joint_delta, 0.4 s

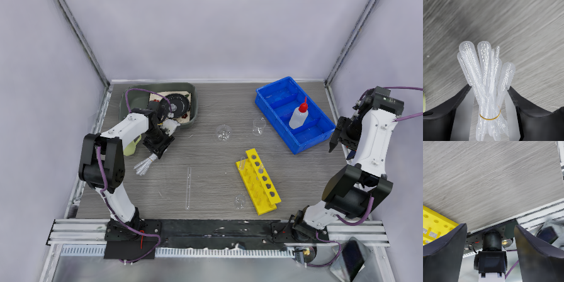R joints -29 89 92 -84 0 0, 229 -427 207, 14 -7 -99, -46 -89 0, 54. L joints -12 103 70 -52 3 28, 307 249 49, 9 -7 -99, -64 -77 0, 33. Camera -171 -10 951, 51 3 -86, 1 -100 -2

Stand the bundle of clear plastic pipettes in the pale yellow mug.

R500500500500500500501 L524440499510514504467
